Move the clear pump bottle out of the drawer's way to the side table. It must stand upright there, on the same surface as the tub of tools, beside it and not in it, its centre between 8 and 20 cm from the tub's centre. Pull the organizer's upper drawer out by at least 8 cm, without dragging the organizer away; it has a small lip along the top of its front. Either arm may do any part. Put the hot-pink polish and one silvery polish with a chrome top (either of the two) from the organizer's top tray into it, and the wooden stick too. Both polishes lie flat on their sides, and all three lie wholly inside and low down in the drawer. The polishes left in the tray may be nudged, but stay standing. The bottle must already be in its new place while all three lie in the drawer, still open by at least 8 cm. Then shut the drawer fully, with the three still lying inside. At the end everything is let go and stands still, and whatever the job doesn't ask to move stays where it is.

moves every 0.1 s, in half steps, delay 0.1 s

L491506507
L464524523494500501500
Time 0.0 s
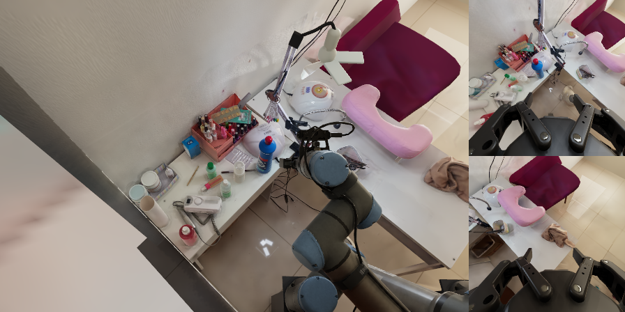C563 R733719353501589547600500497087 L550717355502587548600499498087

L428554548488500500500
L395586569482500501500
L375616581480502501500
L366644583477502503500
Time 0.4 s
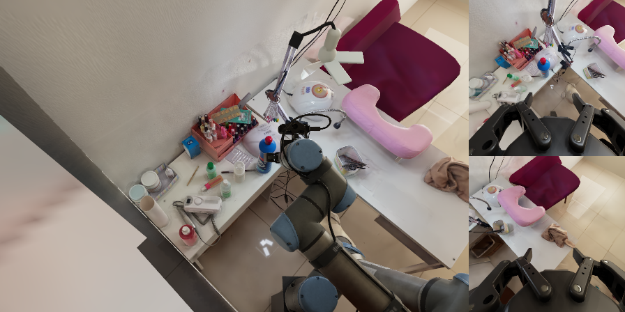C563 R733719353501589547600500497087 L533730366501592540600500498087

L369666580475504502500
L379678569473504502500
L395680555476504500500
L415662542480504501500
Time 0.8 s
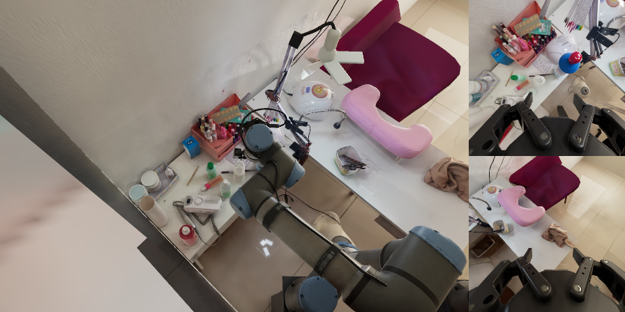C563 R733719353501589547600500497087 L510762379501597525600500495087

L439632527484502500500
L463586515490502501500
L485538508
L495508503
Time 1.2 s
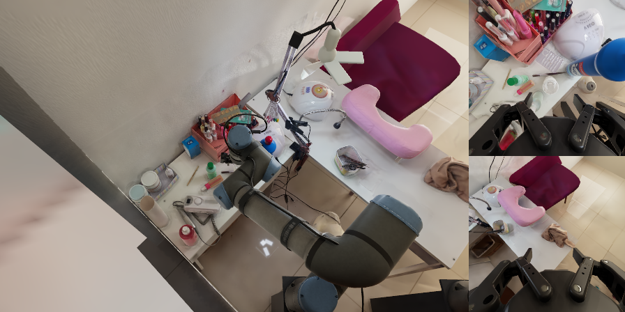C563 R733719353501589547600500497087 L502780383501598518600500494087

hold
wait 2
L502508500500500500495
L502514502500500500495
L499524504500500500490
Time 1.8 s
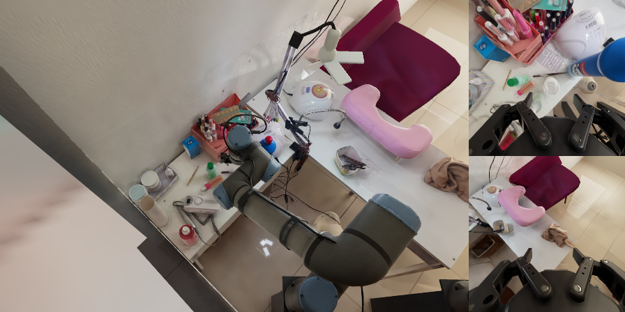C563 R733719353501589547600500497087 L502781383501598518600500494082

L499530506500500500495
L499532506500500500495
L501532506
L499530506
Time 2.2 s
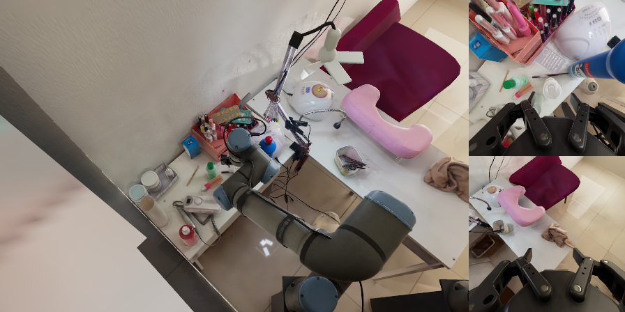C563 R733719353501589547600500497087 L502786384501598518600500494076

L499532506
L499532506
L501534506
L501526506
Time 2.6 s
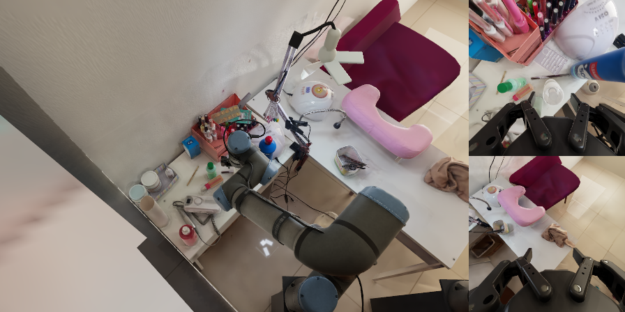C563 R733719353501589547600500497087 L502792385501598518600500494076

L501526506
L499528506
L499526504
L500520502
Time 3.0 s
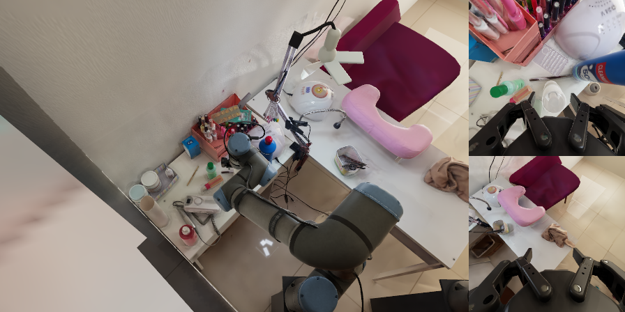C563 R733719353501589547600500497087 L501797386501598518600500494076

L502508500
L502506500
L502500500500500500460
L500500500500500500460
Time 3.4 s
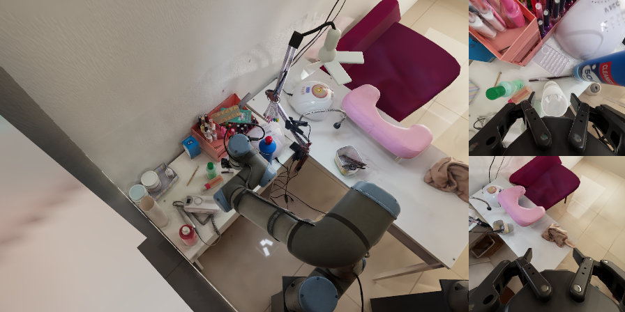C563 R733719353501589547600500497087 L502798386501598518600500494076

L500500500500500500460
L500500500500500500460
L500500500500500500460
L500500500500500500460
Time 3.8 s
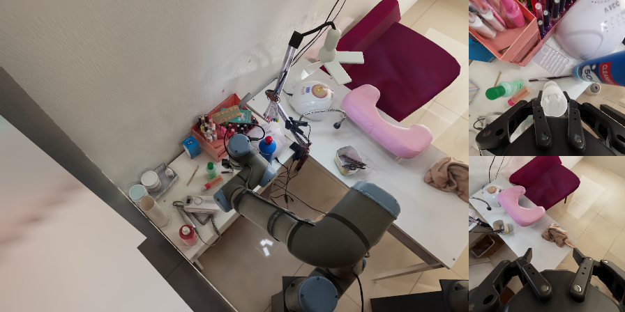C563 R733719353501589547600500497087 L502798386501598518600500494046

L500500500500500500460
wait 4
L500492500
L500486500
L505464497
L507450491
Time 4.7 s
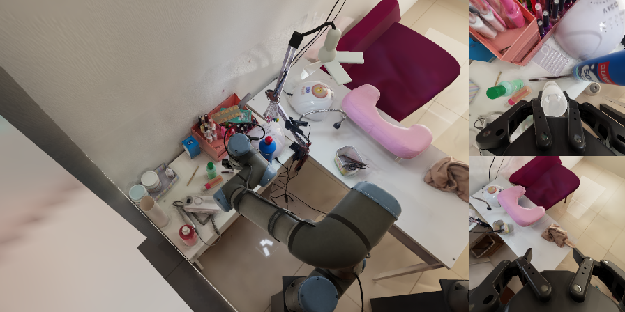C563 R733719353501589547600500497087 L502796386501598517600500494046

L522434473500504500490
L534432459
L549428441500508500490
L555430431500508500490
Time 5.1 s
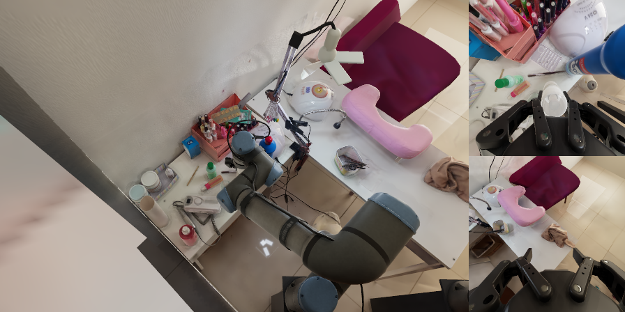C563 R733719353501589547600500497087 L507785381502599517600500492046

L557430428500510500490
L557432428500508500490
L559432428502508500490
L559432428502508500490
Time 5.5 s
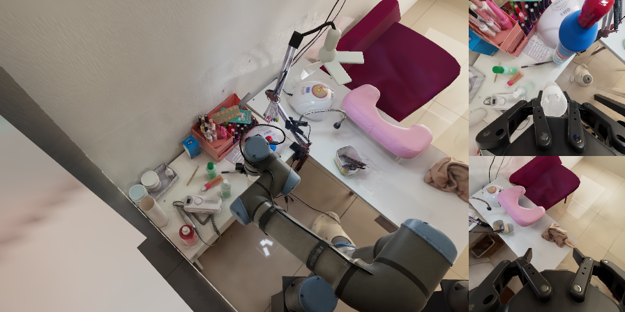C563 R733719353501589547600500497087 L519771366503599517599500486046

L557434432502508500490
L552438437500508500490
L537456453
L525470467
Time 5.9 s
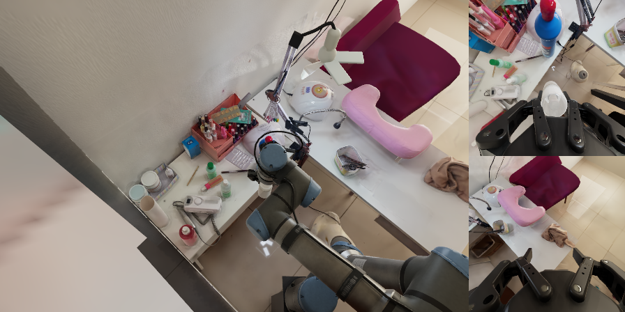C563 R733719353501589547600500497087 L528760354504599517598500481046

L510486487
L505492495
hold
hold
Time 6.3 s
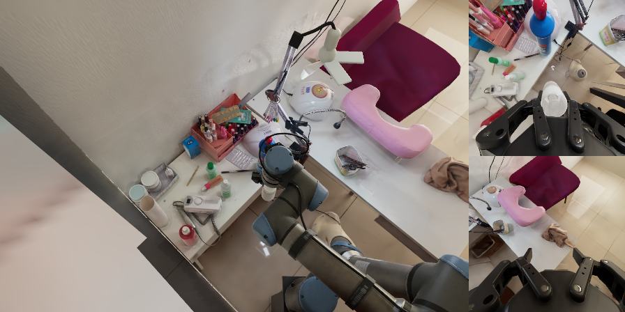C563 R733719353501589547600500497087 L530759353504599517598500481046

L505500507500502500490
L519506521500506500490
L543516541500510500490
L566526560500514502490
L594536575500518502490
L621546583500522500490
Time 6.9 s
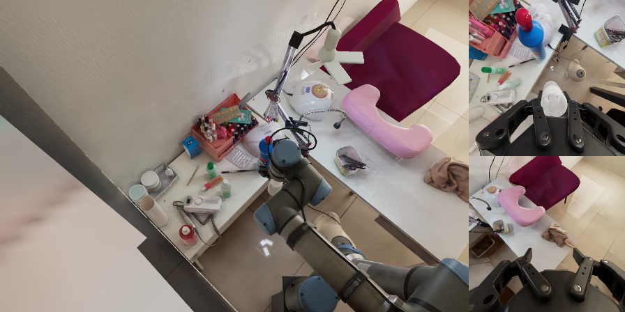C563 R733719353501589547600500497087 L540763362504599516596500473046

L650554583500526500490
L677562577498528500490
L701566566498528500490
L717570548500528500490
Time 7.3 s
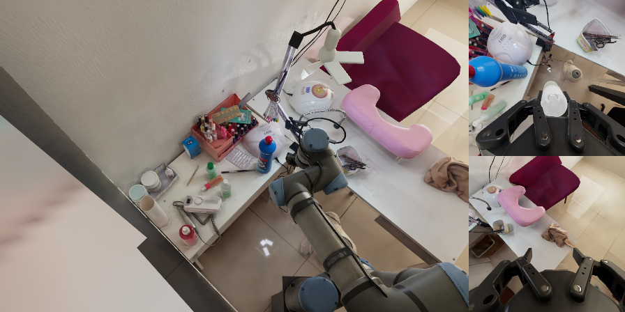C563 R733719353501589547600500497087 L571774376507599514590500457046

L727574525502528500490
L728576501502528500490
L720576478500526500490
L704570461500524500490
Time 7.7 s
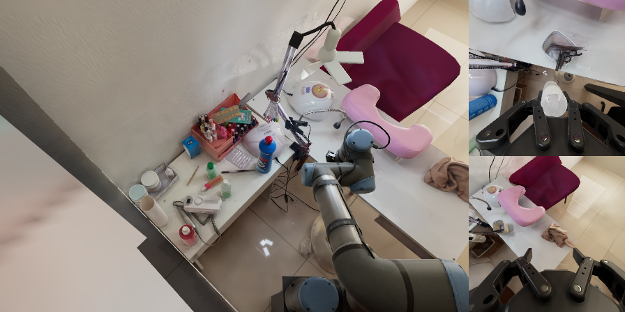C563 R733719353501589547600500497087 L613787378510599514581500441046

L679560452500520500490
L647550449500518500490
L610538455500514500490
L567524471500508500490
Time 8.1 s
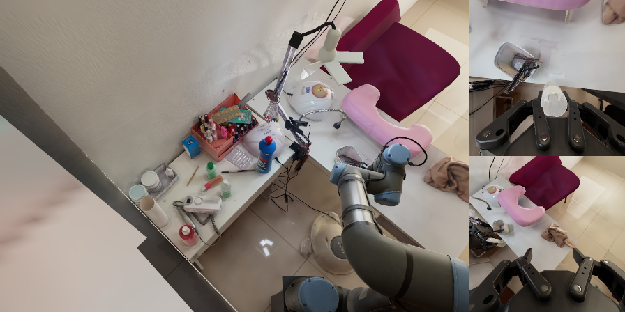C563 R733719353501589547600500497087 L641797369511599512573500432046

L528510488
L506502499
hold
hold
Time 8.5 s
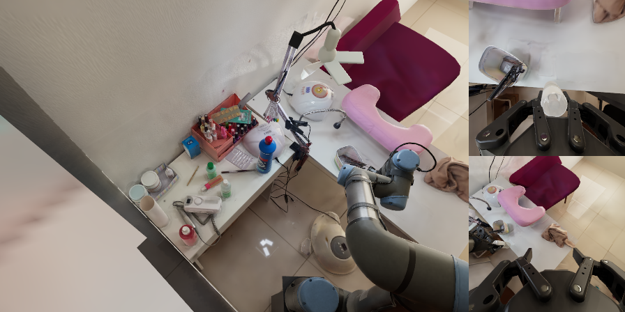C563 R733719353501589547600500497087 L645799368512599512573500431046

hold
L507502507
L512506512
L519510519
L519512521
L523512522
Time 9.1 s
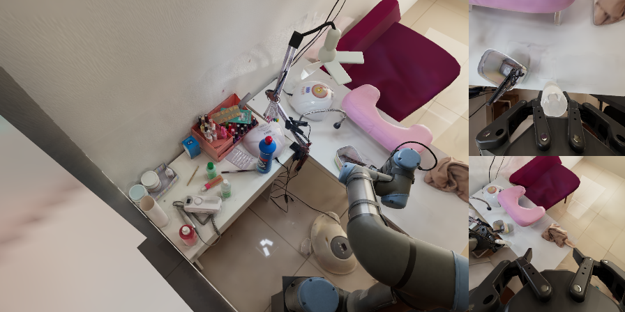C563 R733719353501589547600500497087 L647800370512599512573500431046

L521512521
L523512522
L521512521
L522514517
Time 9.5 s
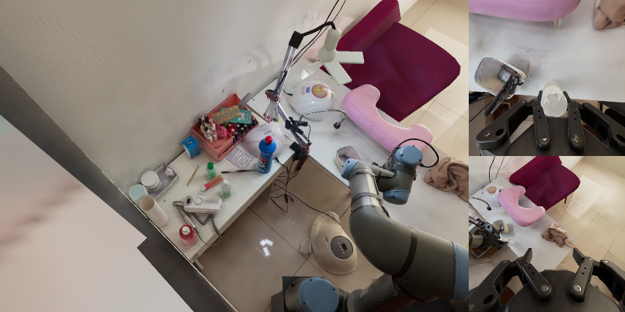C563 R733719353501589547600500497087 L651802374512599512573500431046

L518516517
L511516510
L503514505
L500508500
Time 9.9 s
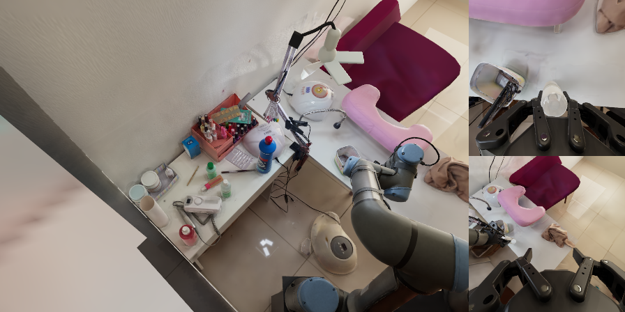C563 R733719353501589547600500497087 L654805377512599512573500431046

L500506498
L500502498500500500519
L500502498500500500519
L500500500500500500519
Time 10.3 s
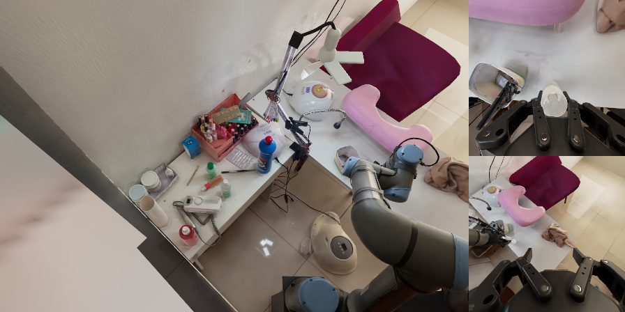C563 R733719353501589547600500497087 L654805376512599512573500431052

L500500500500500500513
hold
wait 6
L498488498
L496476497
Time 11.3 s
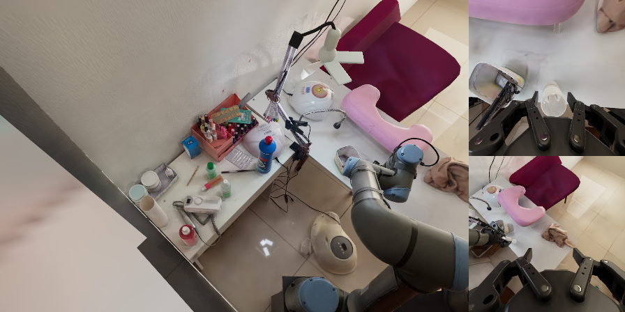C563 R733719353501589547600500497087 L654805376512599512573500431065

L493446495
L491426493503498496500
L483422489507492491500
L480432487510486485500
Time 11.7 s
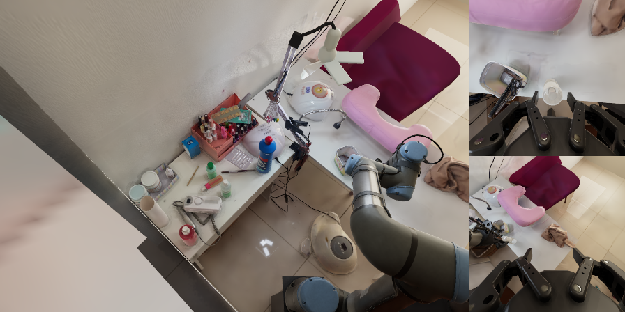C563 R733719353501589547600500497087 L652794375513598514574499432065

L472446486513480480500
L470452485516476474500
L468460485518474472496
L470460485518474472500
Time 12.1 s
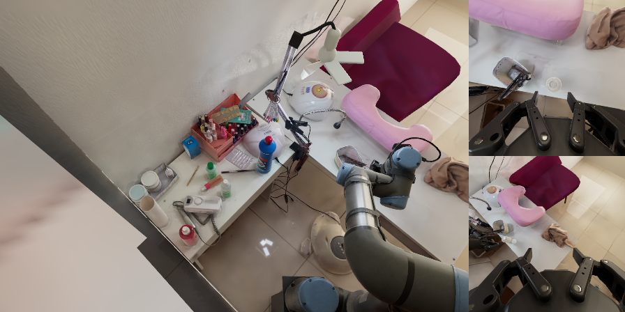C563 R733719353501589547600500497087 L647786372525594525582494443065

L470460485518474472494
L468458485518472472500
L468460483518472472500
L468460485518474472500
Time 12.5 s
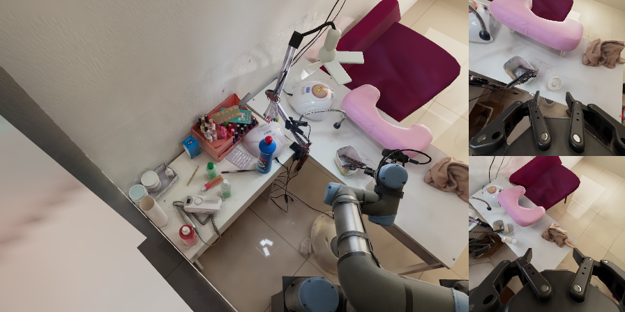C563 R733719353501589547600500497087 L641779369534585541589485457059

L468460485518474472500
L468458485518474472500
L468458483518472472500
L468460483518474472500
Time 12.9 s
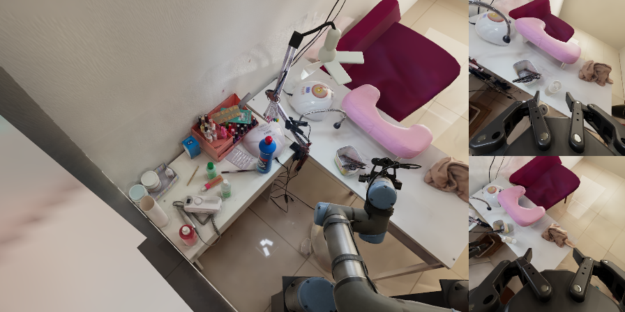C563 R733719353501589547600500497087 L636773366540574554591475468059

L468462483516474472495
L470464485516476474495
L477472491513482482500
L485480494510488487500
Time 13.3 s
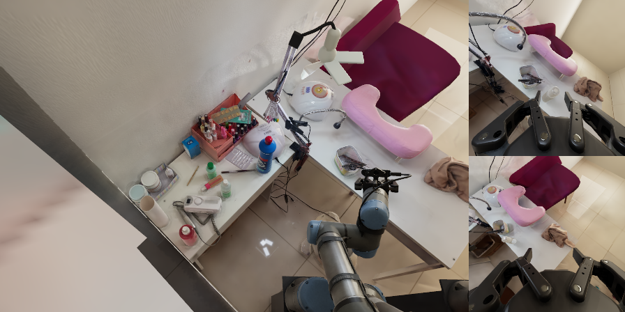C563 R733719353501589547600500497087 L630766363541560569590461480054

L492490497505494495500
L496494497
hold
hold
